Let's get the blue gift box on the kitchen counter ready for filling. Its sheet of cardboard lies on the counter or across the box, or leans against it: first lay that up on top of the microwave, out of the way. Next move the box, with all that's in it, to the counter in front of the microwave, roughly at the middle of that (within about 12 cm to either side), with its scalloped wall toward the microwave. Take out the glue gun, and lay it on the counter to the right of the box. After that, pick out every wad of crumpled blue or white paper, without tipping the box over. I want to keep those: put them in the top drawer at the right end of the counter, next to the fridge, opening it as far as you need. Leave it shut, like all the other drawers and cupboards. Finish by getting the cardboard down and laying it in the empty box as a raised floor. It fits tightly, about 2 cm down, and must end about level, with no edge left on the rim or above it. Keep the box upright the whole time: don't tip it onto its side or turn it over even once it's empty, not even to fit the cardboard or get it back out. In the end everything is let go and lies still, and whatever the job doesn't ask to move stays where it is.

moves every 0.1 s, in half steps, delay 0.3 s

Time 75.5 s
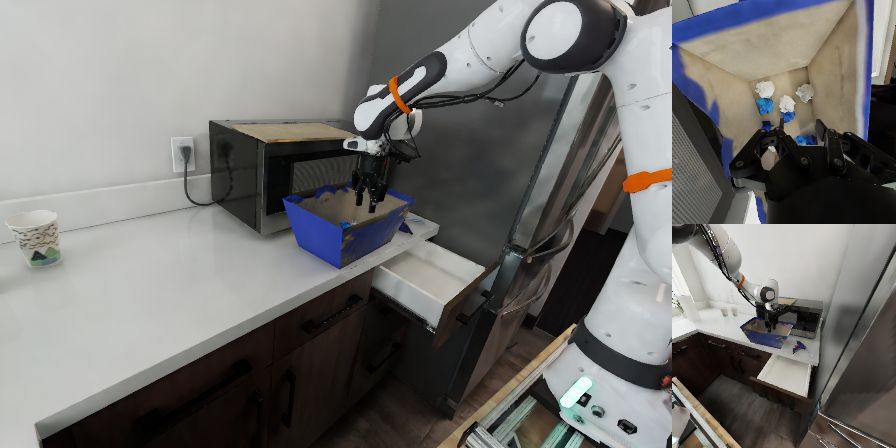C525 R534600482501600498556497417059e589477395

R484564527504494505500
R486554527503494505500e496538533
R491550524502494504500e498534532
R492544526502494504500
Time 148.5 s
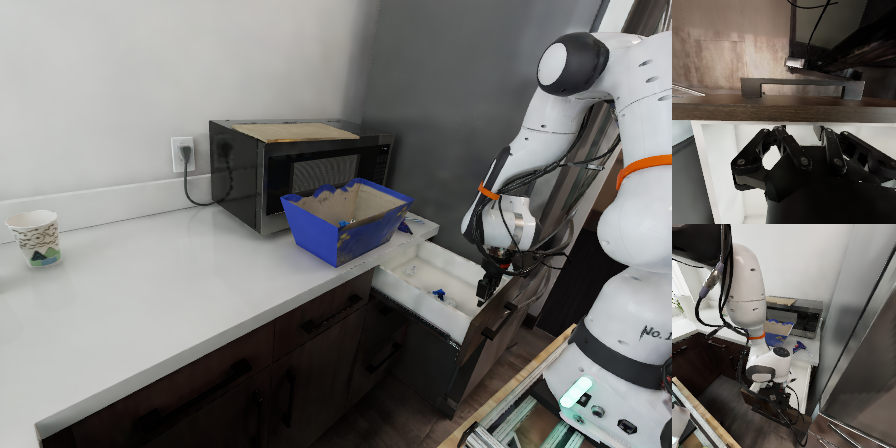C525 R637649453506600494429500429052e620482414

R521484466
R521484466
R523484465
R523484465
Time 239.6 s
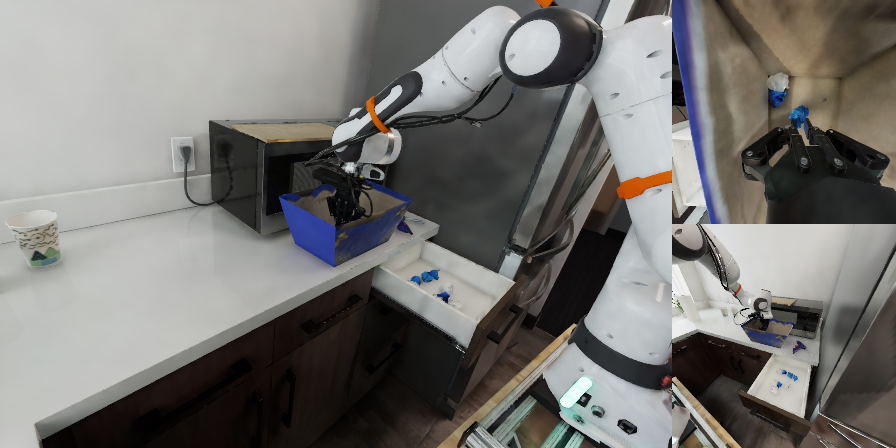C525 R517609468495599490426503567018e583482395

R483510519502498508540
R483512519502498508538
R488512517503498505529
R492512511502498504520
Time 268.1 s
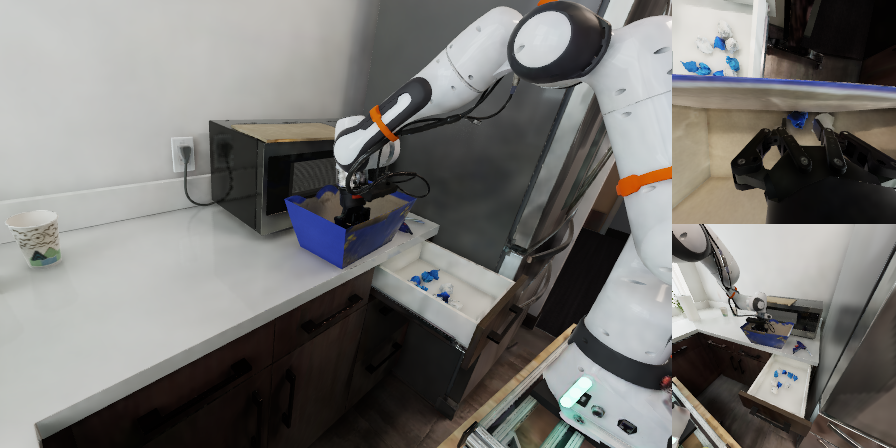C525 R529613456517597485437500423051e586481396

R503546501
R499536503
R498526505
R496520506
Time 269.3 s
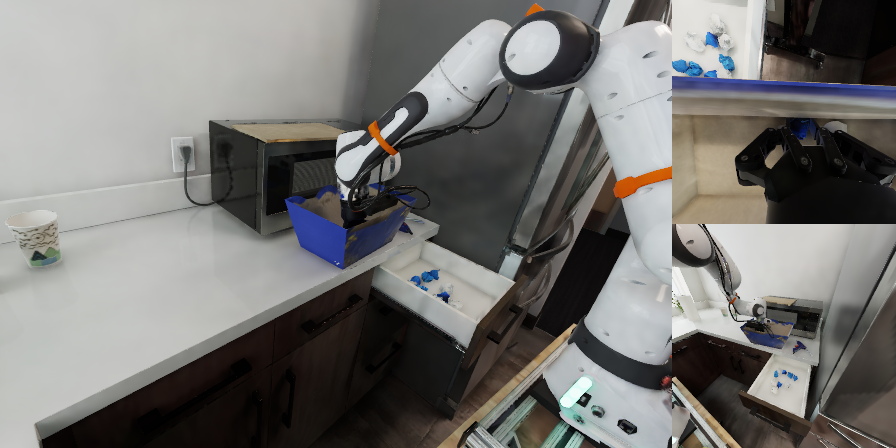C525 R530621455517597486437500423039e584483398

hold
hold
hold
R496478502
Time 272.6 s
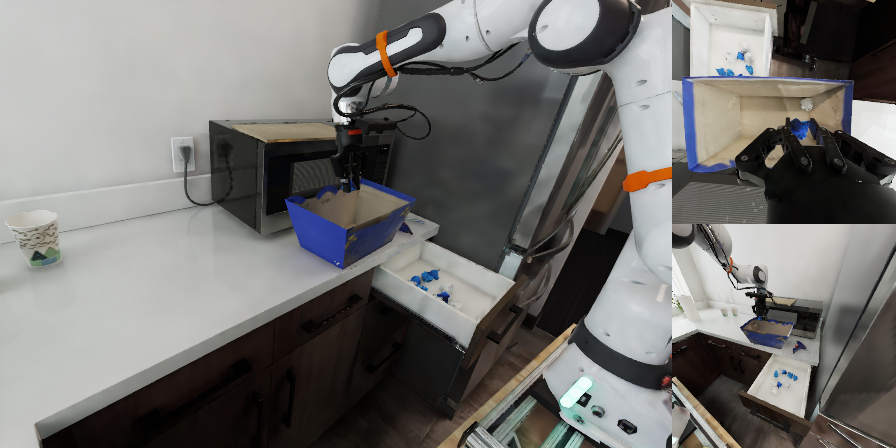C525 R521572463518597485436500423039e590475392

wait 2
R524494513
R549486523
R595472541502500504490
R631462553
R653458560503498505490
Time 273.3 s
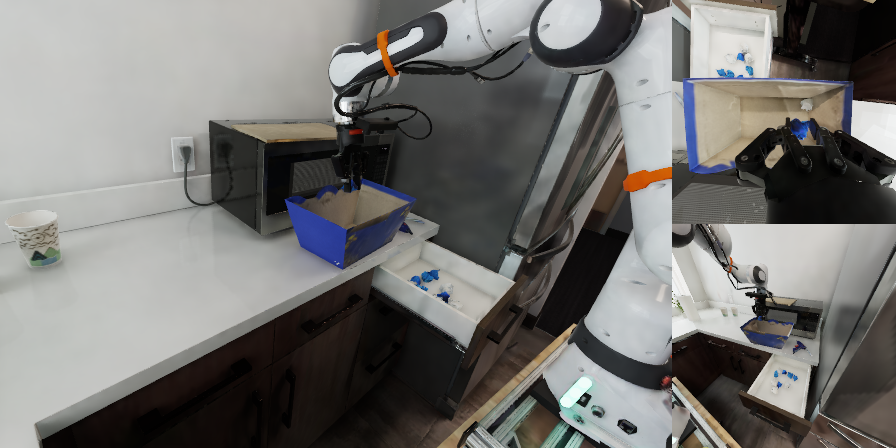C525 R523572464519597485435501424039e591473391

R660460557503498505490
R652474550503498505490
R643486545504498505490
R632504539504496505490
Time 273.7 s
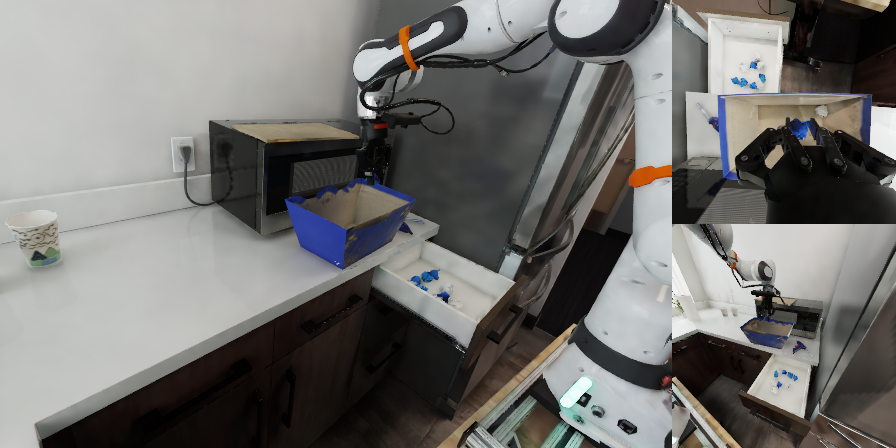C525 R543566473517597485433500426039e599469390

R624516537504496505490
R615532532504496503490
R609544530505496502490
R600562524505494502490
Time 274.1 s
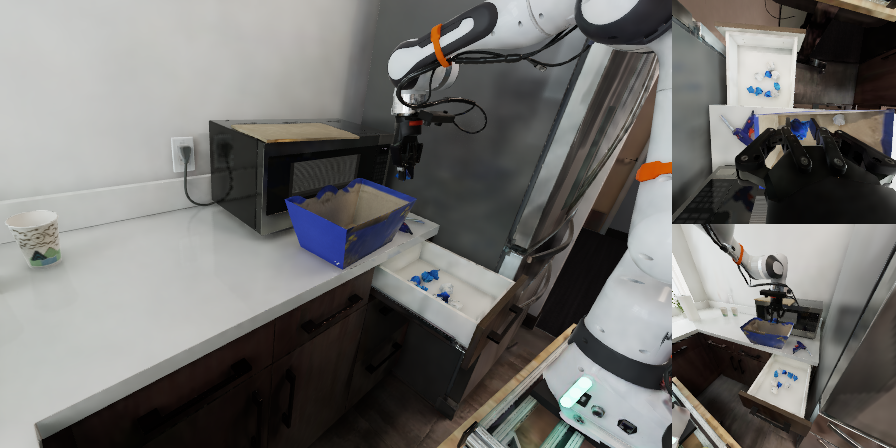C525 R565565480514598485431499427039e607464388

R591574519505494502490
R581594512505494502490
R572610508505494502490
R559634503503496501490
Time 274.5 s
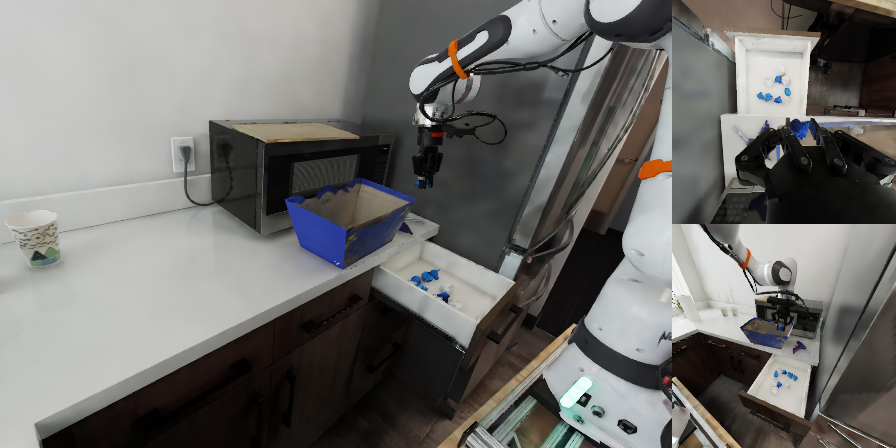C525 R581573483512598487430499428039e611463388

R548654499503496501490
R541670498
R537680498502496504490
R535682499
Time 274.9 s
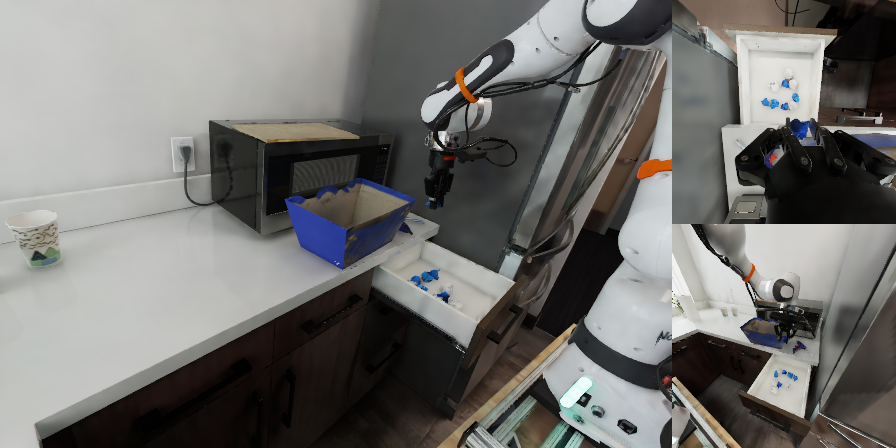C525 R591590482511599489430500429039e612465392

R535682499502496504490
R529682502
R522680500502496504490
R514674502502496504490
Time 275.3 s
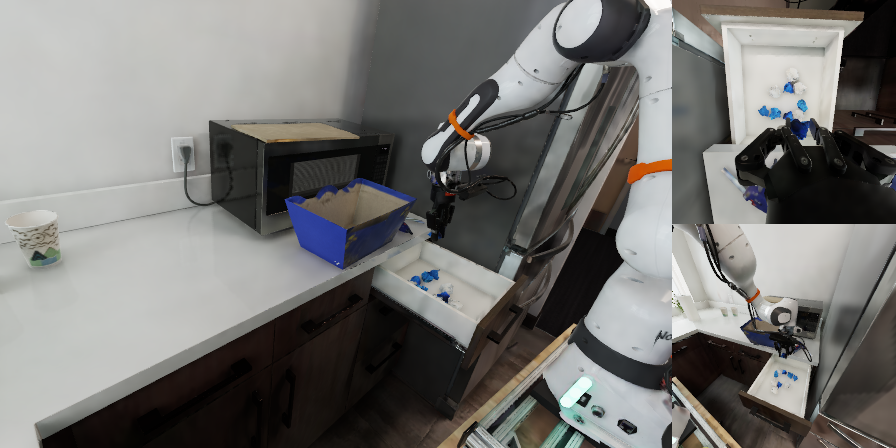C525 R598616479511599489429500430039e608472401

R508666503500494504490
R502636508500494504490
R494610516500494504490
R488570521500494504515
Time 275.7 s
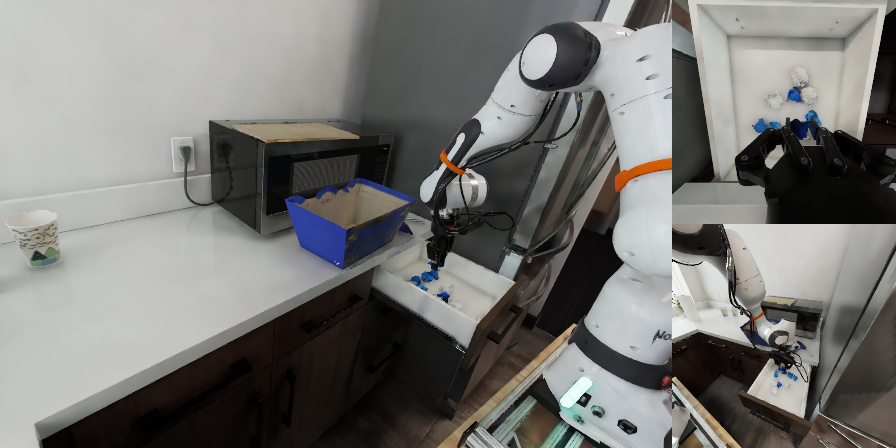C525 R603637477511599490428501430039e605482410

R485542525501494506515
R483524524501496506515
R483518521499496507509
R486516518498496505500
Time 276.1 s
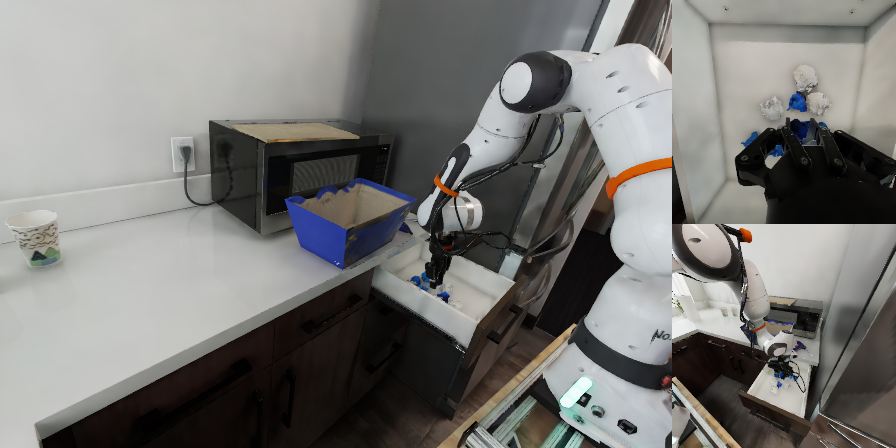C525 R604651475512599490429502430042e604491417

R487518515498494505500
R490518511498496505500
R494516507
R497510504
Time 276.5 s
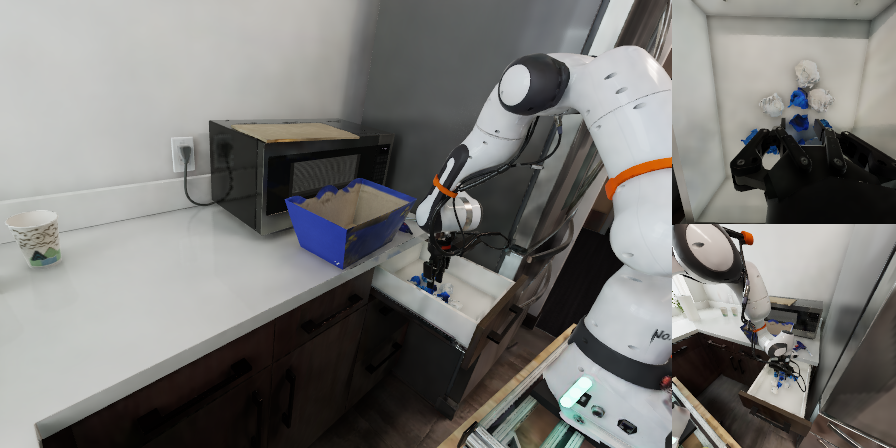C525 R603652477510599491429501429054e604493418

R498504501
hold
R498496496
R498494496
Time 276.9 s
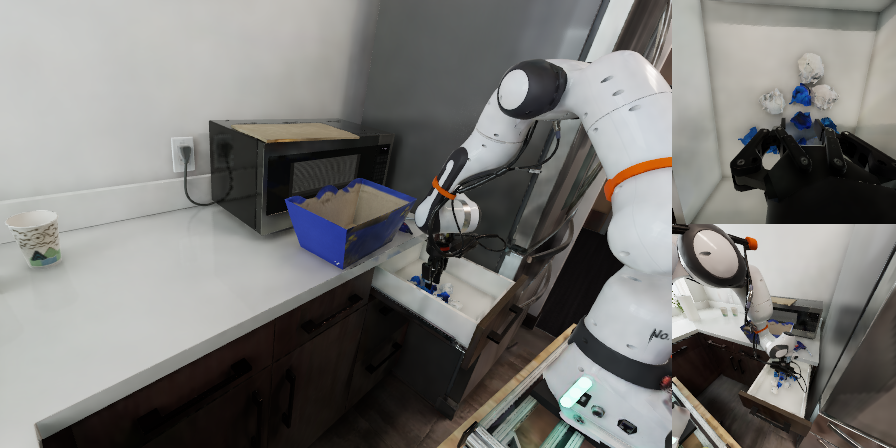C525 R603654478509599491430499428054e605494419

R501494497
R501494497
R501494497
R501494497
R501494497
R501494497
R501494497
R501494497
R501496497
R501496497
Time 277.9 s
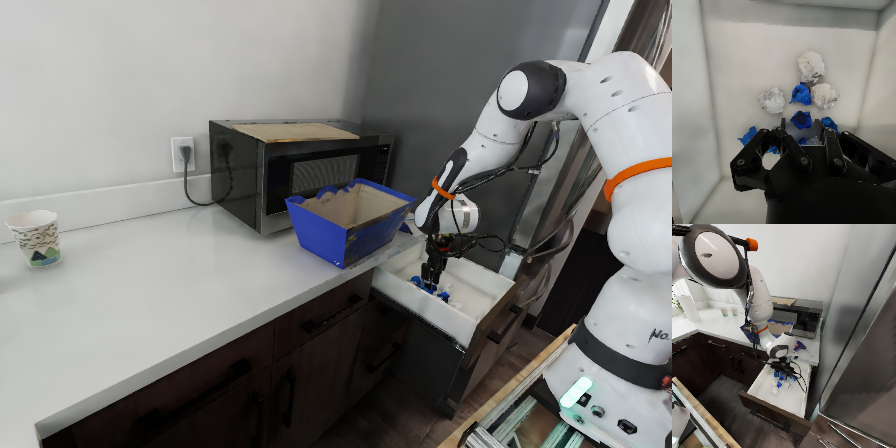C525 R602654478508599490430499428054e605495419

hold
hold
R503500496
R503500496
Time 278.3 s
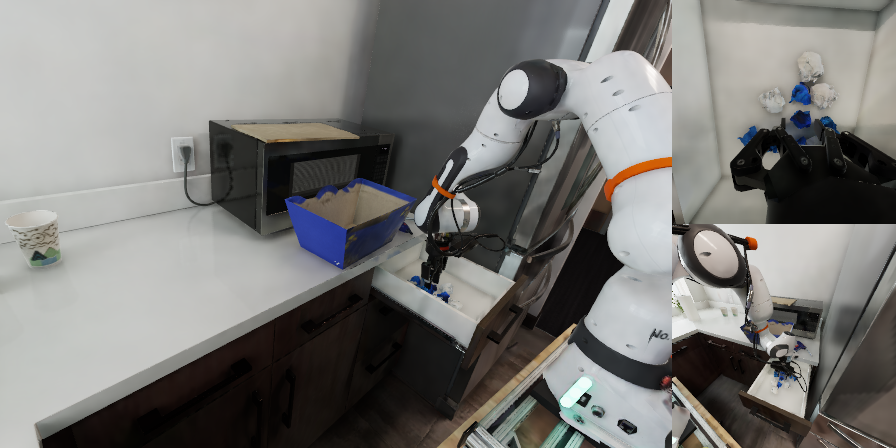C525 R602654478508599490430499428054e605494419

R503500496
hold
hold
hold
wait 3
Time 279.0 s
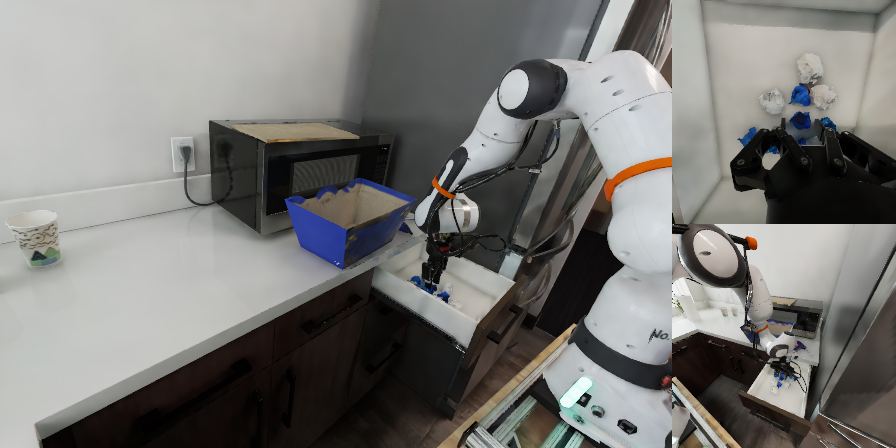C525 R602654478509599490430499428054e605494419

hold
R495470504
R493438508
R486384509500498500500
R480342505499494498500
R470316492496476500500
R462306480495458503500
R459308469493444503500
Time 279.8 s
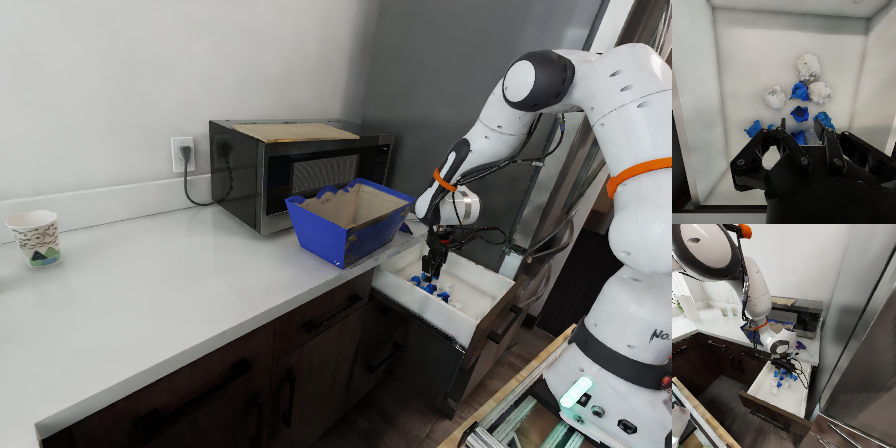C525 R601642480508599491431499428054e606486413

R461314465493438503500
R459322464493434503500
R455328466493432503500
R447344468495432503500
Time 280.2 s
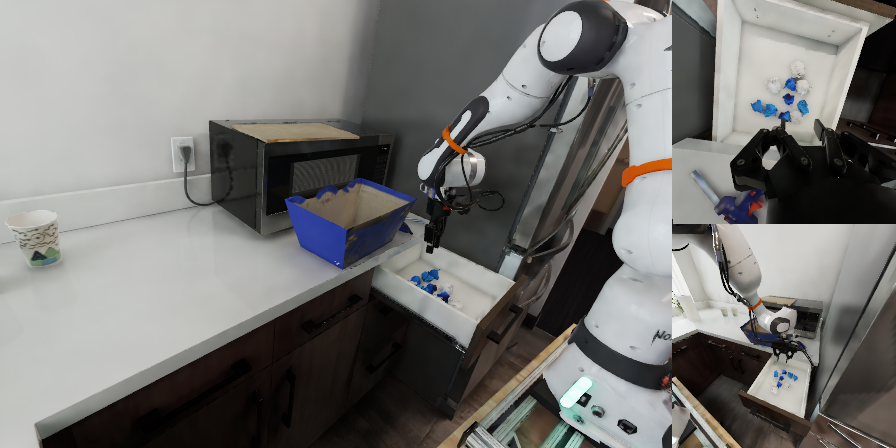C525 R593613479508599490449495414054e609471400

R440358471495432503500
R425382473494432501500
R415400479494432501500
R399426484496432500500
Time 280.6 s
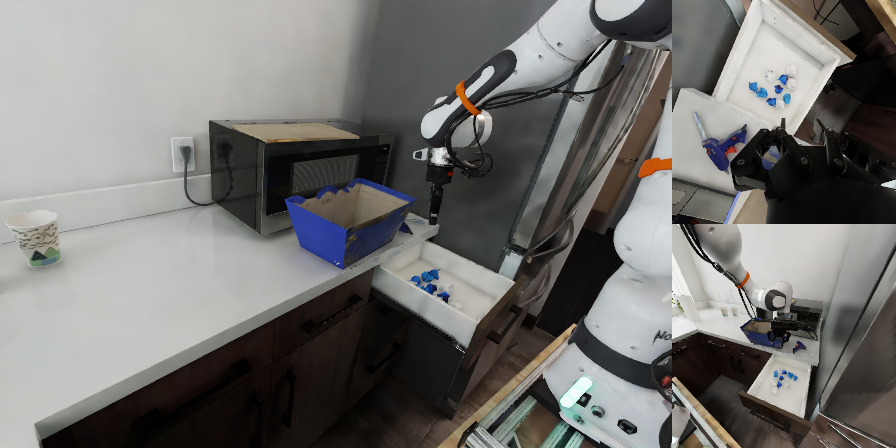C525 R583588473508599488480490403054e614462386

R388444487496432500500
R374470487496434500500
R362488488496434500500
R348512488496434500500
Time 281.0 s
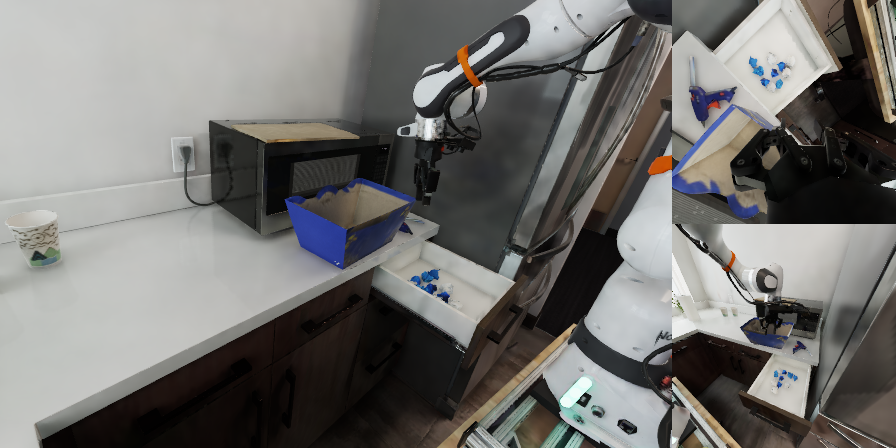C525 R570576467508599488509487401054e614459379

R336530491494432501500
R328542493494432501500
R323548495494434501500
R343558501493440499500
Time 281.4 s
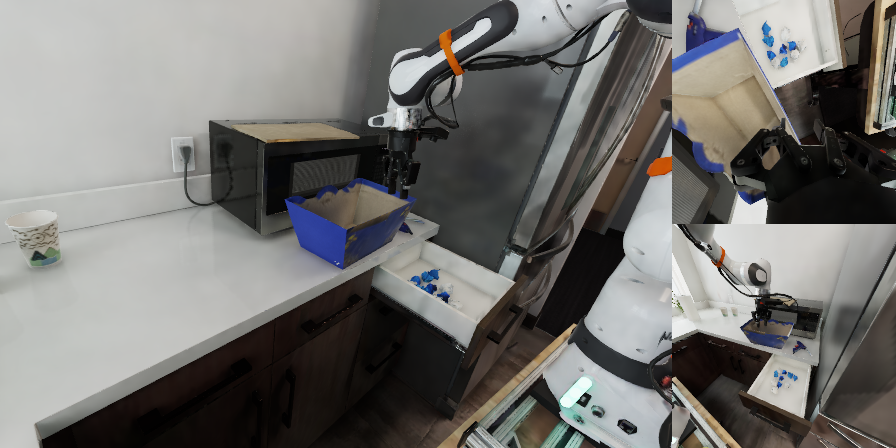C525 R545572458510599488546485412054e608461380

R365568504492446497500
R407586513489464490500
R438600518485480483500
R461616521483490479500
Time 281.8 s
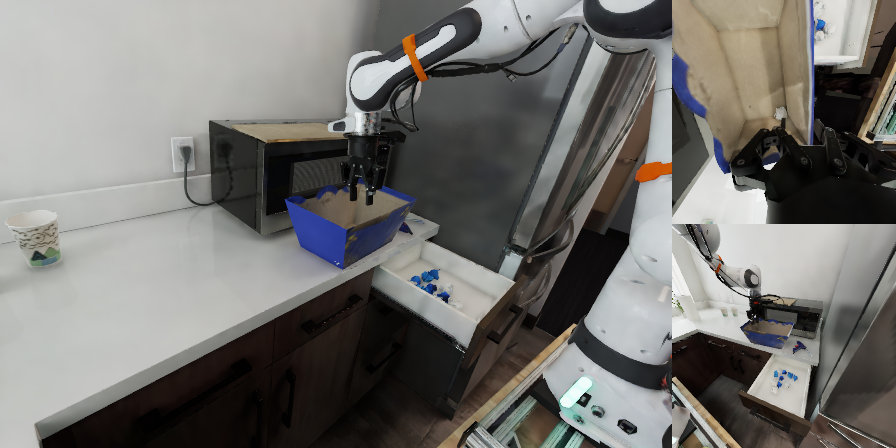C525 R521579451512599488571483431054e597468386

R473626522483494479500
R477616522486496480500
R480604523489498481500
R482568526494498487500
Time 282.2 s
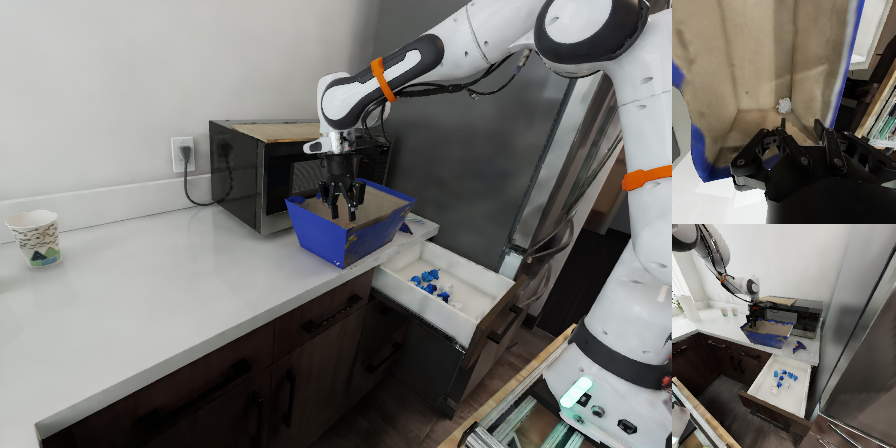C525 R516591448520596482574473439054e589476393

R483540530498500492500
R487518533
R490506531
R492504530
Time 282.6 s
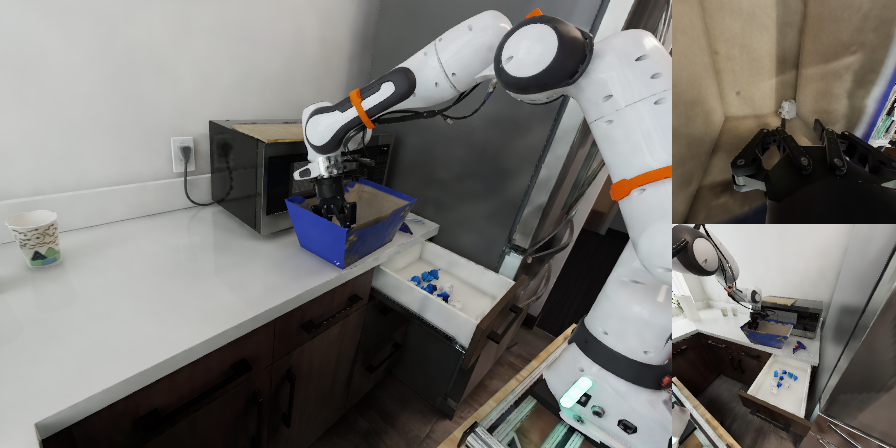C525 R515605447528593474572462442054e581487399

R493508528
R493512523
R493510519
R494506512
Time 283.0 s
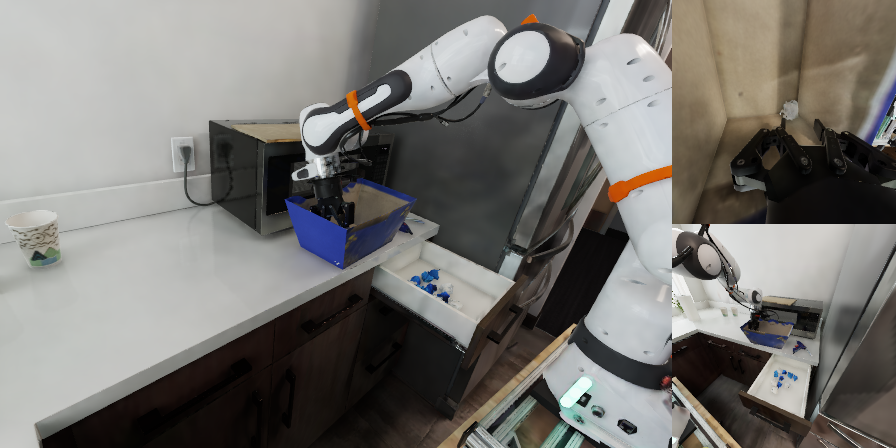C525 R514605448529592475572462442054e580490400

R496500506
R498496501
R499494498
R501496497
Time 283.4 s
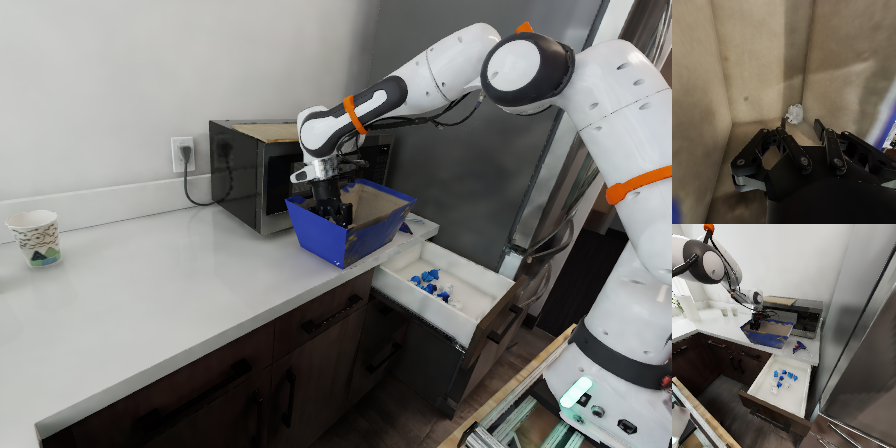C525 R513607451529592476572462442054e579492401

R503496496
R503498496
R503498496
R503498496
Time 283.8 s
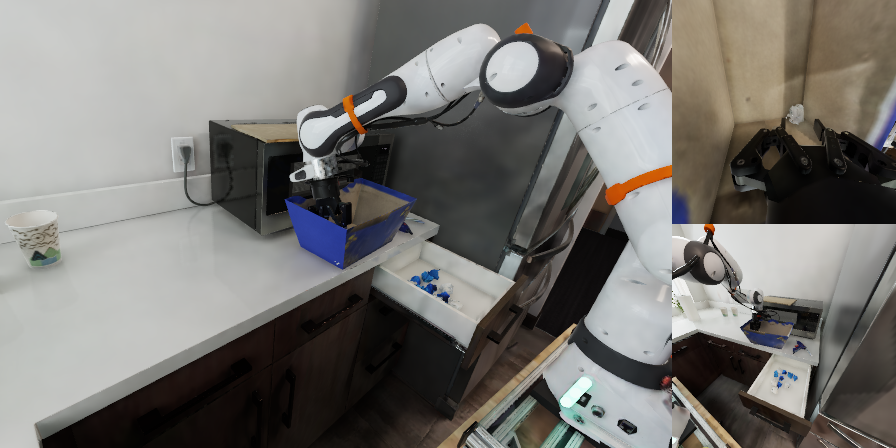C525 R513606451529592476572462441054e579493401

R503498496
R503498496
R503498496
R503498496
R503498496
R503498496
R503498496
R503498496
R504498498
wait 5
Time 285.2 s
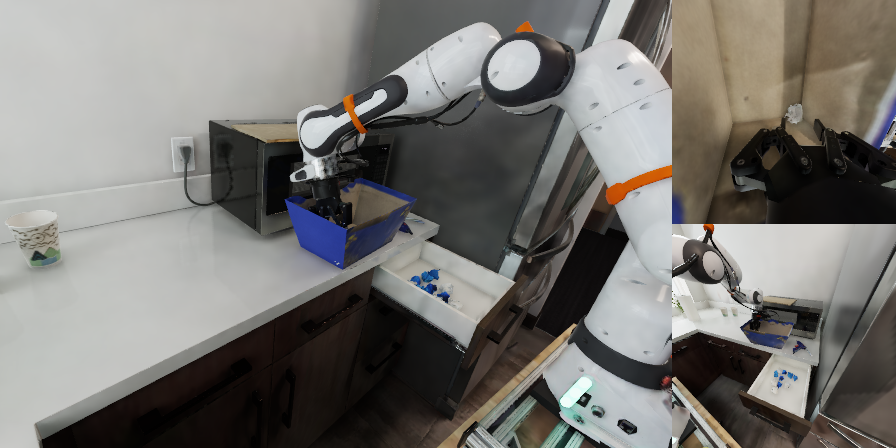C525 R513606450530592476572462442054e579492401

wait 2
R496502502
R496502500
R496502500
R501520497
R506538495
R511552490
R513560490
R512558492
R511554495
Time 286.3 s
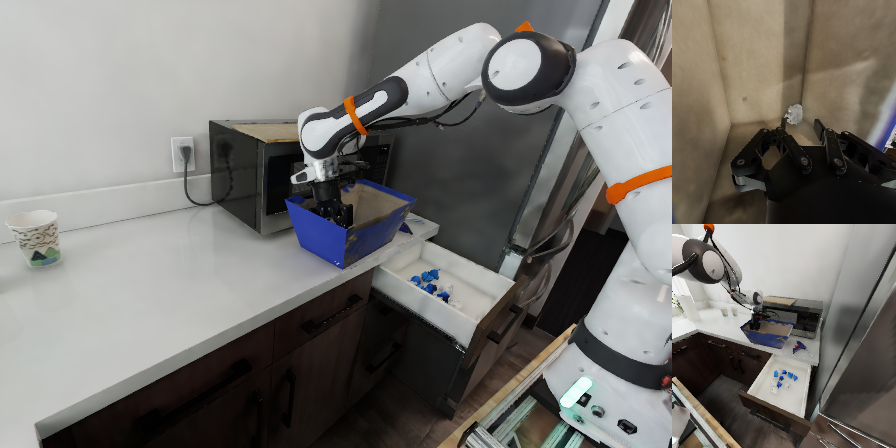C525 R514608450529592476572462442054e579492401

R508548498
R506544499
R503534501
R500524504
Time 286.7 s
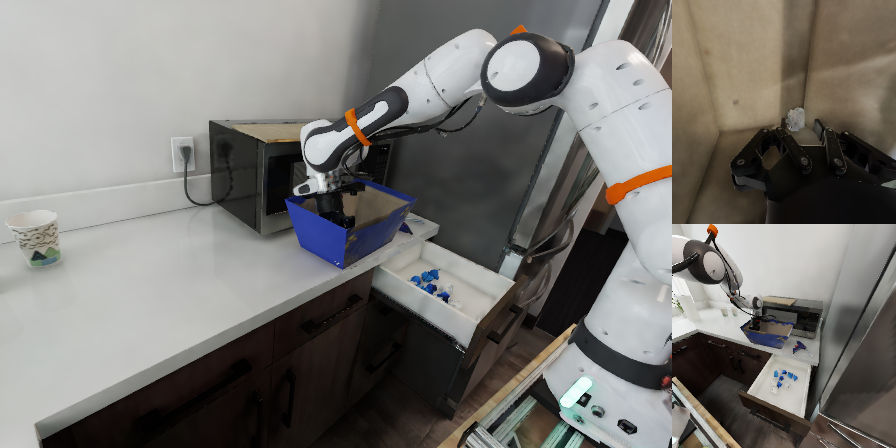C525 R517615447529592475572462442054e579492402

R499516507
R497514508
R497514508503500501460
R497514508503500501460
